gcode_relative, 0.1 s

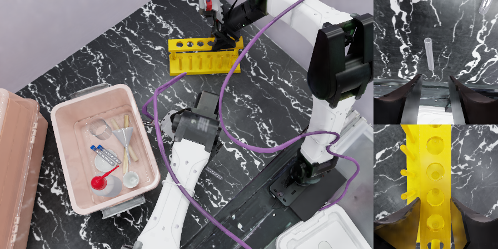R 459 -373 100, 46 57 -68, 78 -62 1, 39. L 209 -117 82, 3 -5 -100, 19 -98 5, 37. Camera 152 6 776, 23 -20 -95, -66 -76 1

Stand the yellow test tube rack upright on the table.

T1 G91 G1 X-0.1 Y0.2 Z-0.5 A0.0 B0.0 C0.0 S26.1
T2 G91 G1 X-0.3 Y0.2 Z-4.1 A0.3 B0.1 C0.2 S36.3
